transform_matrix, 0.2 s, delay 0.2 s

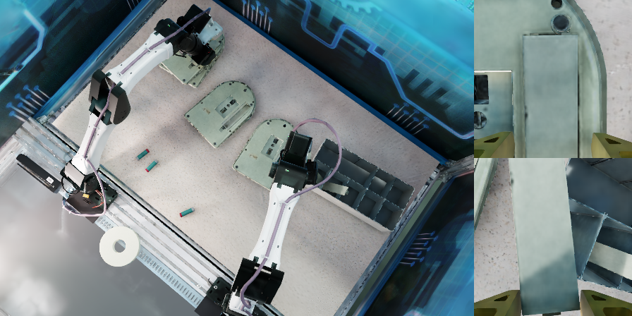R 423 -217 163, 39 -19 -90, 46 -80 37, 29. L 561 275 90, 38 -5 -93, -13 -99 0, 41. Camera 138 -195 1281, 17 13 -98, 62 -79 0
right matrix: 0.798 0.462 0.387 0.423 0.561 -0.805 -0.194 -0.217 0.222 0.372 -0.901 0.163; gripper: 0.029
left matrix: 0.917 -0.132 0.375 0.561 -0.123 -0.991 -0.049 0.275 0.379 -0.001 -0.926 0.090; gripper: 0.041

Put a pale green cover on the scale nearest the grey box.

right matrix: 0.867 0.248 0.433 0.410 0.317 -0.944 -0.094 -0.154 0.386 0.219 -0.896 0.158; gripper: 0.024
left matrix: 0.917 -0.132 0.377 0.561 -0.123 -0.991 -0.049 0.275 0.380 -0.001 -0.925 0.090
